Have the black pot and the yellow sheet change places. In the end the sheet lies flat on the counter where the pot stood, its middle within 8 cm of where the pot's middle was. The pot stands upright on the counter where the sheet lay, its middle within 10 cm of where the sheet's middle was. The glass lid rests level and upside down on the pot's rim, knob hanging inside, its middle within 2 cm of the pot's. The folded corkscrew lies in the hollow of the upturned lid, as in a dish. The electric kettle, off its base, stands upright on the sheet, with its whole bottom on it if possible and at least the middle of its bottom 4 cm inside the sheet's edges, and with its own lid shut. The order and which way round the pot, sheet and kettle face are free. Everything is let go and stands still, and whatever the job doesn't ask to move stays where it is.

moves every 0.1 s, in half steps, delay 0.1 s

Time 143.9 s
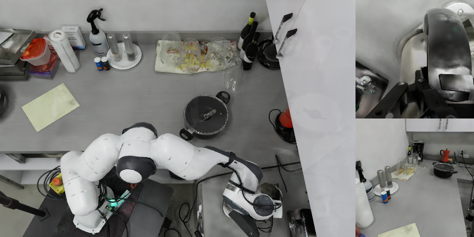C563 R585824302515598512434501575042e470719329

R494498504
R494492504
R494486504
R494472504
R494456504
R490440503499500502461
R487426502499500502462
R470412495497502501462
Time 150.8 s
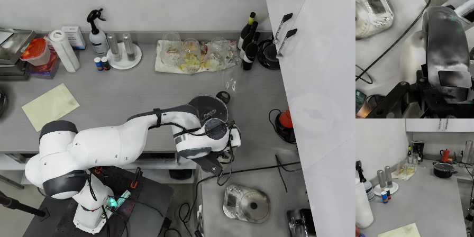C563 R540783355511598514417501556039e421690313

R432498582502468501490
R428500582502468501490
R426502582502468501490
R427502578504468501490
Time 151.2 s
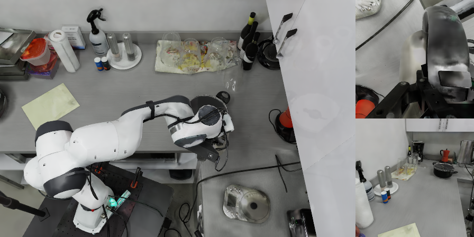C563 R533782367510598516411502546039e420689313

R425502577504468501490
R423500578504468501490
R424500575504468501490
R420500575503468503490
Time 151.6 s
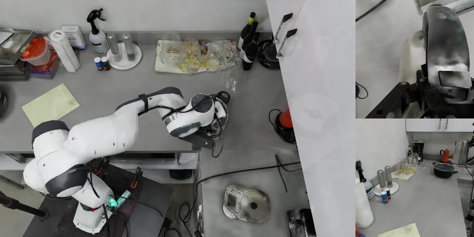C563 R526782379508598517406502534039e419689313

R418502574503468503490
R417502570503470503490
R415502569503468503490
R413502570503468503490
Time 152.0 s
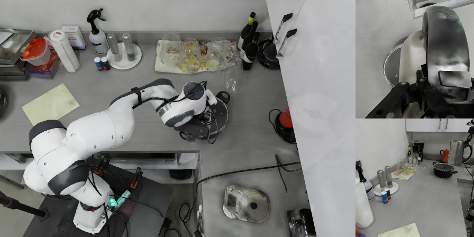C563 R518782391506598517402502522039e418689314

R414502567503470503490
R410502565505470504490
R408502565505468504490
R410502561505470504490
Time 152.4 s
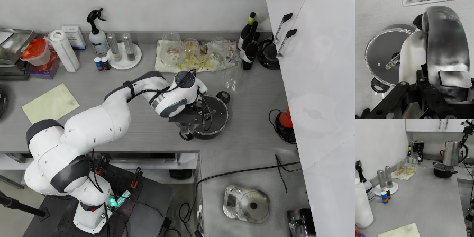C563 R509782401504598517401503510039e418689315

R405500561504470506490
R403500563504468506490
R406502559504470506490
R402502558506470506490
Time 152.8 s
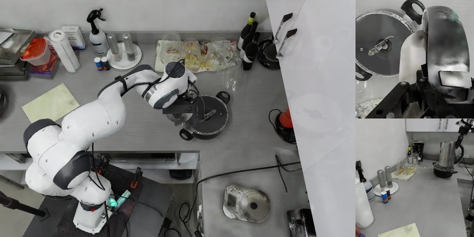C563 R499782411503599517400503497039e417689316

R402502558504470506490
R404504552504470508490
R402504552504470508490
R401506551504470508490
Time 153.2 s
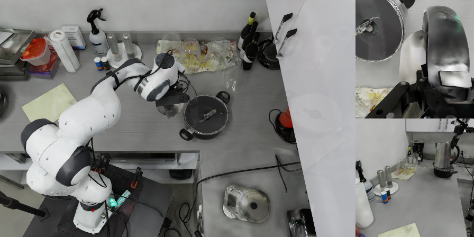C563 R488782421500598517401503484039e417689317

R406506549504470508490
R403510550502470507490
R403512550502470507490
R406516547502472507490
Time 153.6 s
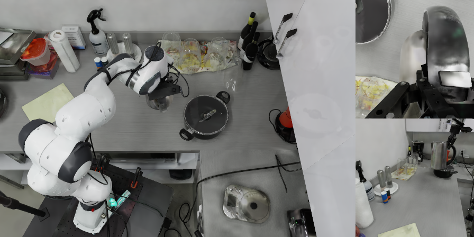C563 R477781428498598518404503472039e416689319

R406520549502470507490
R406524549500470506490
R410524548500472506490
R409526550502472507490
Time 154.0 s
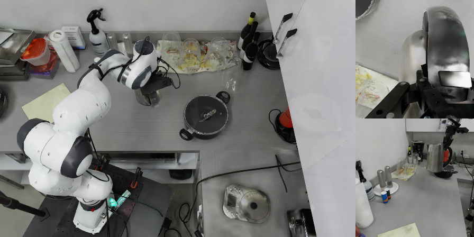C563 R464783435495598517408502460039e415689321

R409526550502470505490
R414526550502472505490
R410526548502472505490
R408526549502472505490
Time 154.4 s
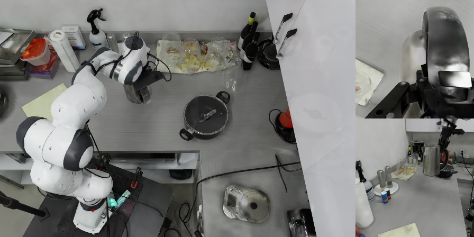C563 R452785441492598515414501449039e415689324

R411526546502472505490
R409526546502472505490
R408528543502472505490
R411528540502472505490
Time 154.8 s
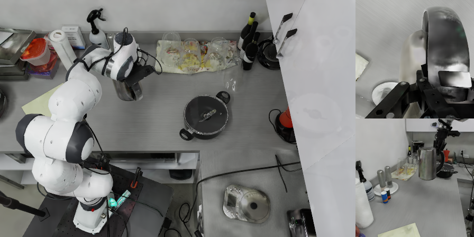C563 R440788447490599514421501438039e414689328

R407528539502472505490
R403528537502472505490
R407528534502474505490
R405528534502472505490
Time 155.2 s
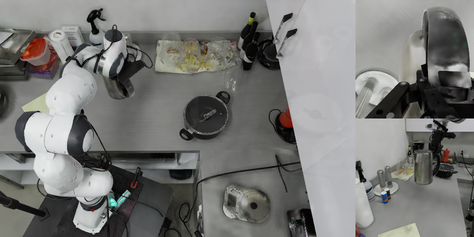C563 R427791452489598513430502429039e412690332

R404530531500472506490
R407528528500472506490
R403530527500472506490
R401530526501472504490
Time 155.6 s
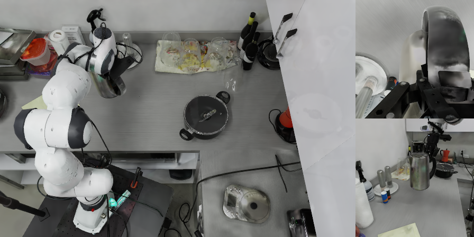C563 R414794457487598512439501421039e410691337

R404530523501474504490
R403530520500474506490
R401530520500472506490
R405530516500474506490
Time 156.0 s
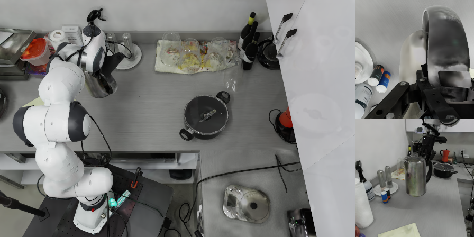C563 R401796460486599510449501414039e408692341

R403532516500472506490
R400532513500472506490
R403532509500474506490
R401532509500474506490
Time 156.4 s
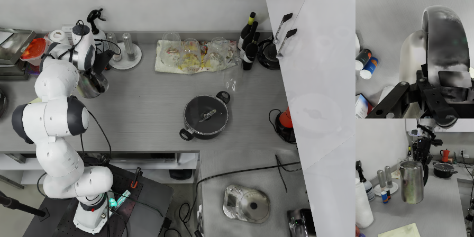C563 R388799462484598508461501408039e405694345

R400532506500472506490
R402532505498474506490
R401532502498474506490
R398534499498472506490
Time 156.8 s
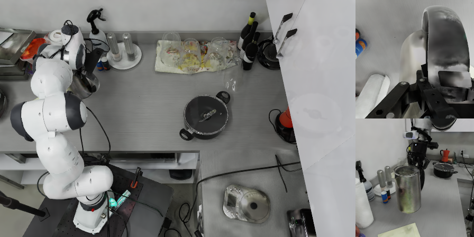C563 R374802463483598506472501404039e402695349

R403534497498472506490
R402534494498472506490
R403534492499472504490
R405534491499474504490
